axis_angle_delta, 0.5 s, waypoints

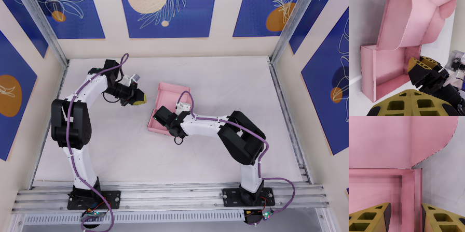R 326 -44 38, 58 -12 -80, -25 -97 -3, 32. L 384 112 138, -1 -78 -63, -6 -63 78, 0. Camera -179 -11 955, 51 -1 -86, -2 -100 0

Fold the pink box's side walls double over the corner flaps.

right position: 0.2 -0.6 -1.3; rotation: -0.76 0.64 0.11 2.2; gripper: 3.2
left position: 0.0 0.1 0.0; rotation: 0.07 0.49 0.87 0.3
